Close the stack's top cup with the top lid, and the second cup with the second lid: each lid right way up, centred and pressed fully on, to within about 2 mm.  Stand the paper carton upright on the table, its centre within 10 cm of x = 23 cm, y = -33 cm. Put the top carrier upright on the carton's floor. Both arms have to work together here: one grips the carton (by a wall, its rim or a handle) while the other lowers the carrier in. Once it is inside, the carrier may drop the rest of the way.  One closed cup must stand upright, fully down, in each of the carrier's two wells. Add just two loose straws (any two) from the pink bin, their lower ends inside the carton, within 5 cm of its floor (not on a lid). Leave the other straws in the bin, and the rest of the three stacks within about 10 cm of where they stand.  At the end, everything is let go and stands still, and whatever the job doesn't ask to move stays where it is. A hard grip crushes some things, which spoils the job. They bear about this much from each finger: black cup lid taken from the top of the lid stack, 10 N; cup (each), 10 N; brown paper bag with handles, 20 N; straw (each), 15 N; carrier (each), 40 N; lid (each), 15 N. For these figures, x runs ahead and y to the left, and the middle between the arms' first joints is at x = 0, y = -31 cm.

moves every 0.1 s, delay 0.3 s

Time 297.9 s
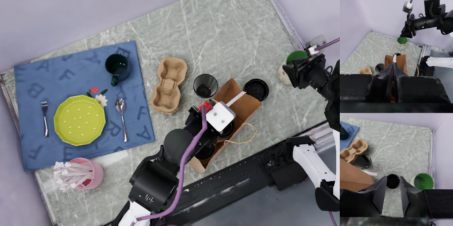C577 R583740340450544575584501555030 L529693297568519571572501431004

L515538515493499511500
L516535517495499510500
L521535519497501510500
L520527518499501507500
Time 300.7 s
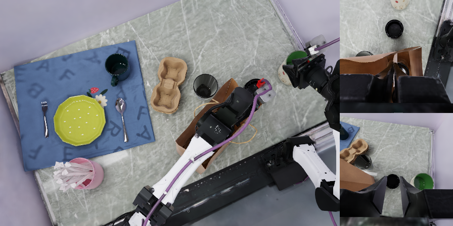C577 R583740340450544575584501555030 L554765316556565551561509422004

L493493505504499496500
L494491505504499496500
L493492505504499496500
L493490504504499496500
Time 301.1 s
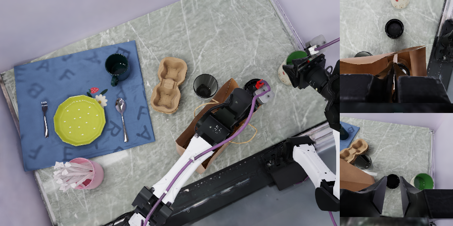C577 R583740340450544575584501555030 L554768317556565551561509421004

L492488504504499496500
L493485504504498496500
L493483504504498496500
L492483504504498496500
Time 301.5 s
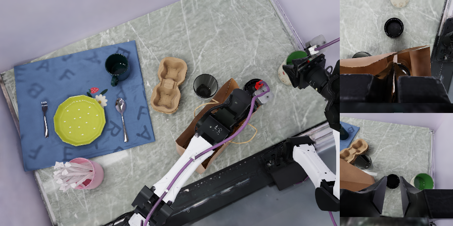C577 R583740340450544575584501555030 L554770317557565551561509421004

L492483504504498497500
L493484503504499497500
L496489502503499498500
L499497501
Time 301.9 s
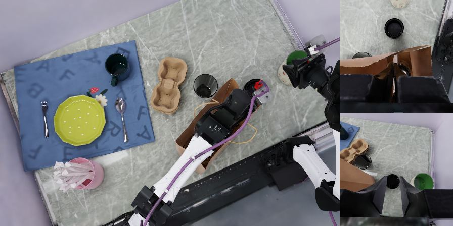C577 R583740340450544575584501555030 L554769317557564552561509421004

L501504501
L501506501
L501505501
L501505501
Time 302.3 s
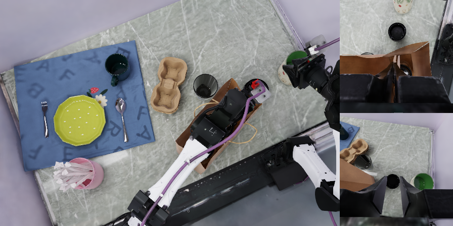C577 R583740340450544575584501555030 L552765318558560555562510422004

L501505501
L501505501
L501505500
L501505501
L501505500
L501504500499500500512
L501504500499500500512
L500503500499500500510
L500502500
hold
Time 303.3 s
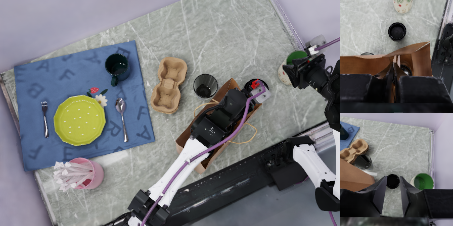C577 R583740340450544575584501555030 L552765318558560555562510422005

hold
hold
hold
hold
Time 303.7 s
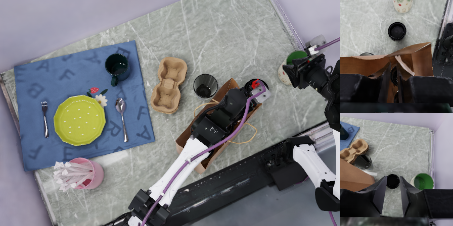C577 R583740340450544575584501555030 L552766318558561554562510422016

L497480496
L495460493
L495437490501497495500
L494424486502495492500
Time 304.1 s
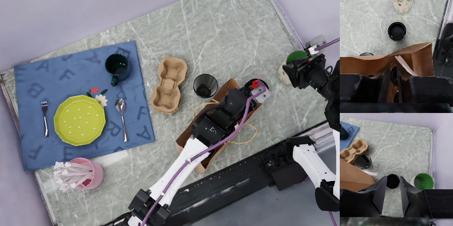C577 R583740340450544575584501555030 L552766318558561554562510422016

L492425481500493490500
L491429479497492489500
L476442480496489490500
L461457480494486493500
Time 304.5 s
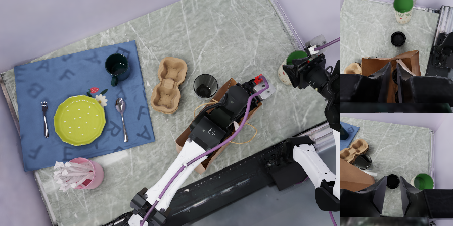C577 R583740340450544575584501555030 L552747318561554558564510424016

L449482481492486498500
L441485484495485499500
L443482485498487499500
L444480484500488499500
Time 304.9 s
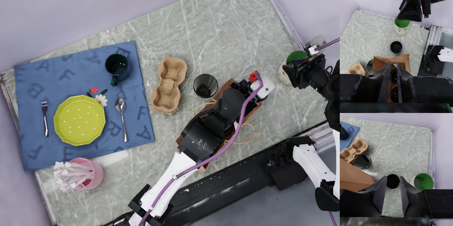C577 R583740340450544575584501555030 L549728314563547562569503428016

L448478486502488498500
L453487489500489499500
L451490489499489500500
L453488489500490500500
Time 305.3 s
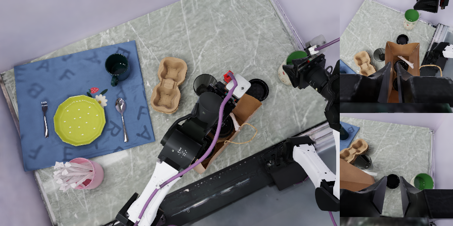C577 R583740340450544575584501555030 L533725312555548568577501436016

L455490488499490500500
L467492487500493500500
L473492487500495500500
L477494488500496500500
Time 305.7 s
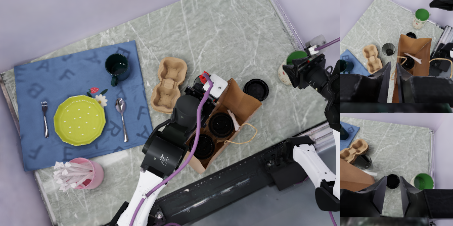C577 R583740340450544575584501555030 L521723311549548573583501444016

L477494490500496500500
L478494489500496500500
L482493488
L484493488
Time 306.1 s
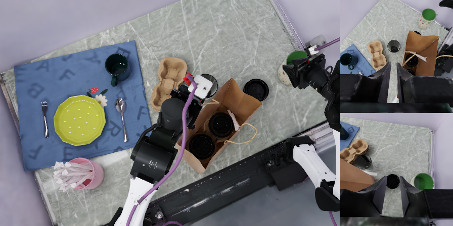C577 R583740340450544575584501555030 L512721311543548576587501450016

L486493488500499500500
L486494488500498500500
L487493488
L488492488
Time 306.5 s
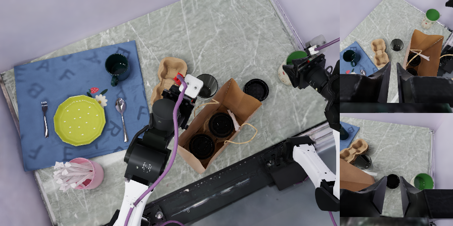C577 R583740340450544575584501555030 L507721310541548577588500453016

L490492488
L493492489
L495492489
L496493489
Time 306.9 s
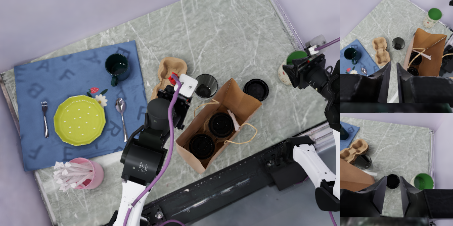C577 R583740340450544575584501555030 L505721310540549578589499455016

L496493489
L496493490
L496493491
L497494493
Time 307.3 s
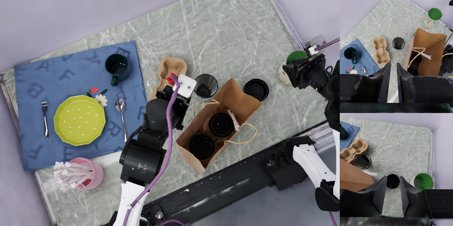C577 R583740340450544575584501555030 L504721310540549578589499455016

L498497497
hold
hold
L500499502
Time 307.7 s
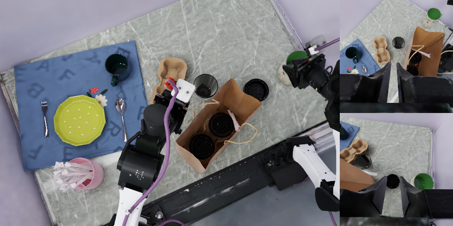C577 R583740340450544575584501555030 L503719307540548578589500454016

L500499502
L500500502
L501502502
L501503502
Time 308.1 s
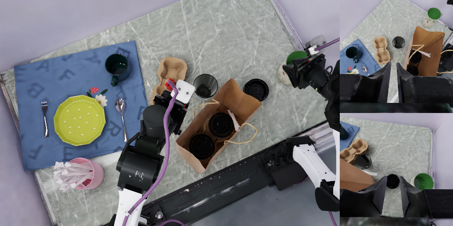C577 R583740340450544575584501555030 L503719307540548578589500454016

L501503502
L501503502
L501503502
L501503502
L501503502
L501503502
L501502502
L501502502
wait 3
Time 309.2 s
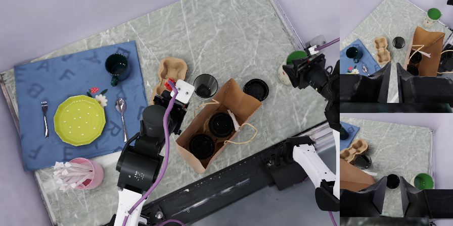C577 R583740340450544575584501555030 L503719307540548578589500454016

hold
hold
hold
hold
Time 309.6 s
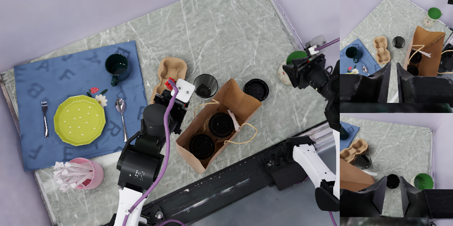C577 R583740340450544575584501555030 L503719307540548578589500454016

done
